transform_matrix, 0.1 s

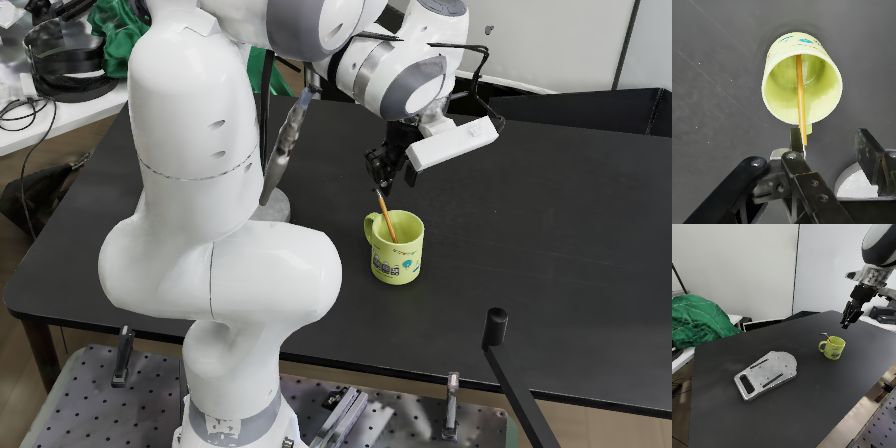R 422 -145 196, 12 13 -98, -67 75 2, 41. Camera -598 -236 1045, 72 13 -68, 18 -98 0
matrix: -0.737 -0.666 0.117 0.422 -0.654 0.746 0.127 -0.145 -0.172 0.017 -0.985 0.196; gripper: 0.041

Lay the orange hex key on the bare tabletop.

matrix: -0.725 -0.675 0.135 0.427 -0.663 0.738 0.128 -0.147 -0.186 0.003 -0.982 0.199; gripper: 0.042
